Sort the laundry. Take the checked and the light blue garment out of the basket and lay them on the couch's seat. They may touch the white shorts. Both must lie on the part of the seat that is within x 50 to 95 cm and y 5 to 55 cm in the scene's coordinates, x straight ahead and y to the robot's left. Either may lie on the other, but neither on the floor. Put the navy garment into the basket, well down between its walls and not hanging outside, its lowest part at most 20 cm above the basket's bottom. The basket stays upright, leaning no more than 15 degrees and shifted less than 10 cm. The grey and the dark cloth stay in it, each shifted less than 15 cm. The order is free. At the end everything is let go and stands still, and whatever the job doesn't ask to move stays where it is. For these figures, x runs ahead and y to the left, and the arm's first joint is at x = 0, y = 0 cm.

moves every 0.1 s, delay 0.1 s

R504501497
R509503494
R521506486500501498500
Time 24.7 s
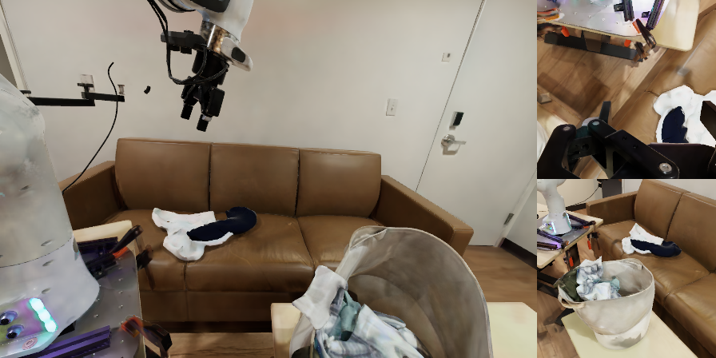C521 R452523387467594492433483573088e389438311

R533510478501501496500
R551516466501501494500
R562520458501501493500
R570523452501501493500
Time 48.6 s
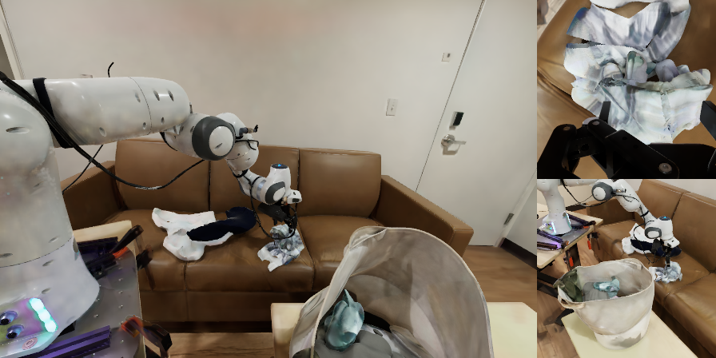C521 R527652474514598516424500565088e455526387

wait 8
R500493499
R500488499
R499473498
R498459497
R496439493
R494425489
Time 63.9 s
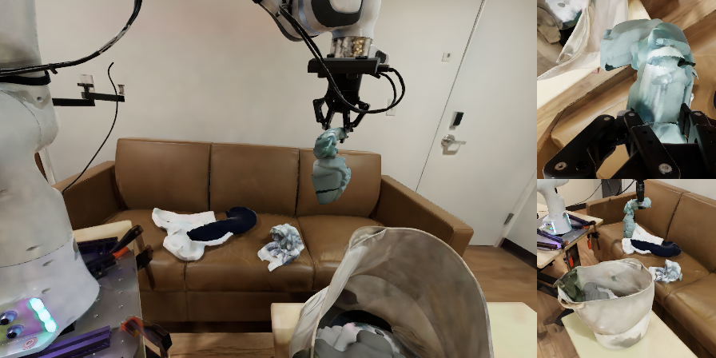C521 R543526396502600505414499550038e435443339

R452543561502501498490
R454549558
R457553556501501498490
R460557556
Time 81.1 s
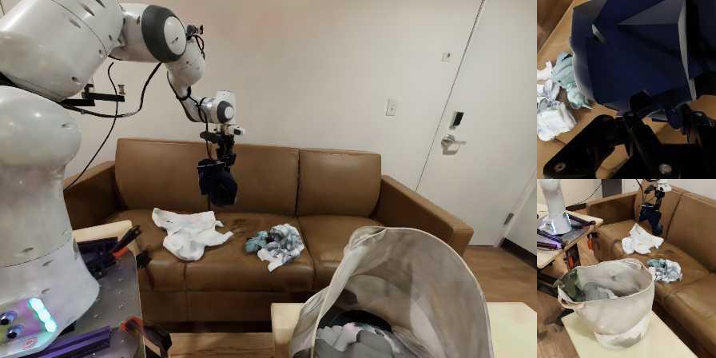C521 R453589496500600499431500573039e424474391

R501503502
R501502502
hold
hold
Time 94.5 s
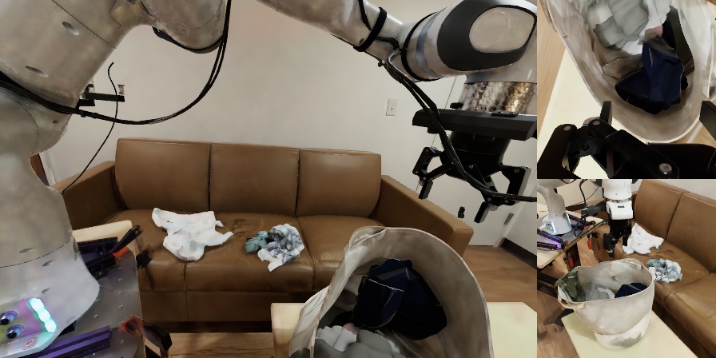C521 R588547340499600499454500589087e468469339

R501498500501496500500
R501498500501496500500
R502497500501496500500
R502497500501497500500
R502498500
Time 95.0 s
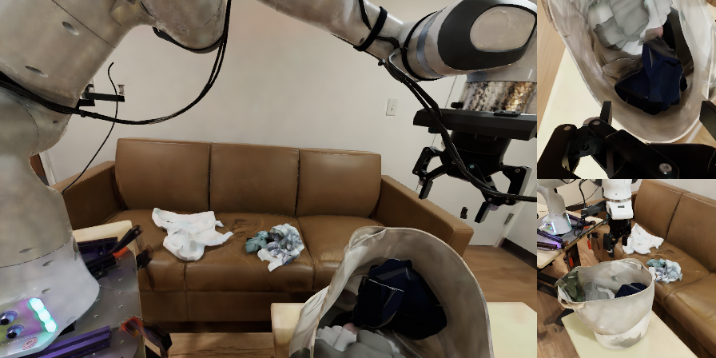C521 R588547340498600499452500588087e468469338

hold
R501501502
R501501502
R500501502
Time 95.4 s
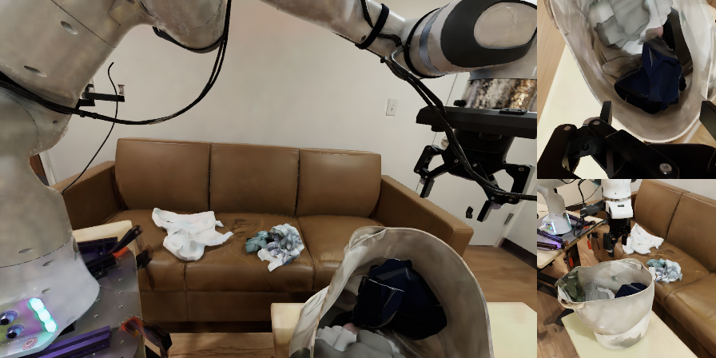C521 R588546340498600500451499587087e469469338

hold
hold
hold
hold
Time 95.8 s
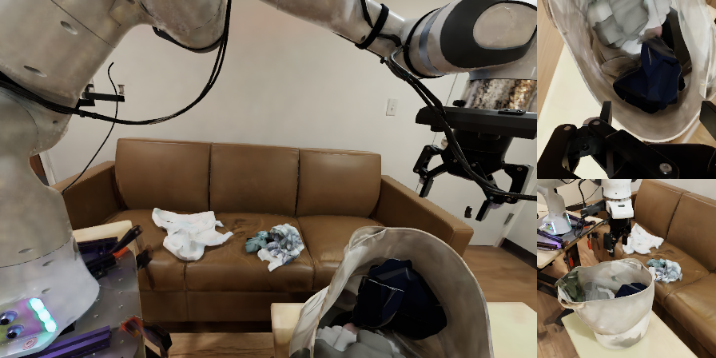C521 R588546341498600500451499587087e469469338

hold
hold
hold
hold
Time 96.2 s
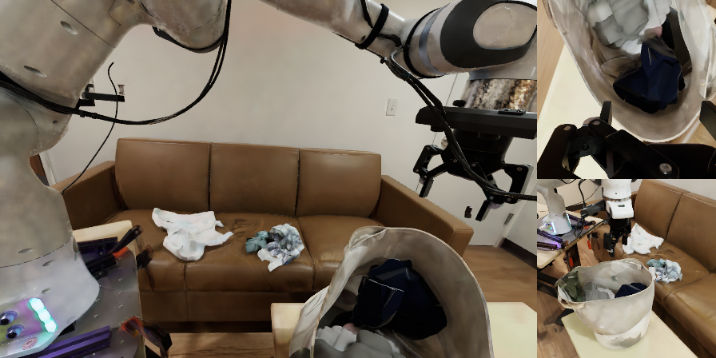C521 R588546341498600500451499587087e469469338

hold
hold
hold
hold
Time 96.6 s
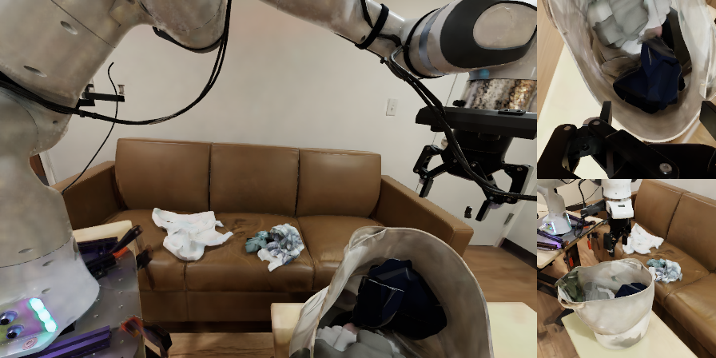C521 R588546341498600500451499587087e469469338

hold
hold
hold
hold
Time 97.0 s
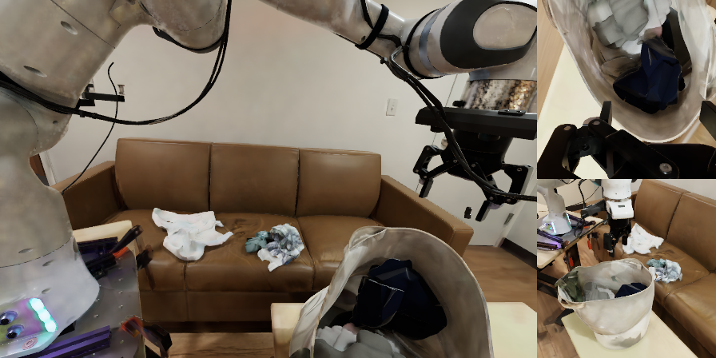C521 R588546341498600500451499587087e469469338

done
